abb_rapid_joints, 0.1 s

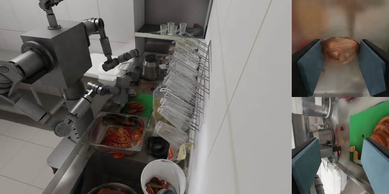R joints 136 -94 26 90 42 -52 -98, 394 59 219, 24 83 -51, -1 -52 -85, 45. L joints -99 -91 113 -115 -2 123 -22, 329 378 52, 0 1 -100, -4 -100 -1, 39. Camera 726 -793 888, -21 75 -63, 96 27 0
T_ROB_R: MoveAbsJ [135.9,-93.8,26.1,90.1,42.0,-51.6,-98.4], vmax, fine, tool0;
T_ROB_R: g_MoveTo 45.2;
T_ROB_L: MoveAbsJ [-98.5,-90.9,113.1,-114.9,-2.5,123.2,-21.9], vmax, fine, tool0;
T_ROB_L: g_MoveTo 38.9;

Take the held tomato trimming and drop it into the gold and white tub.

T_ROB_R: g_MoveTo 45.8;
T_ROB_L: MoveAbsJ [-98.9,-90.7,113.8,-114.7,-3.1,122.7,-21.3], vmax, fine, tool0;
T_ROB_L: g_MoveTo 28.2;
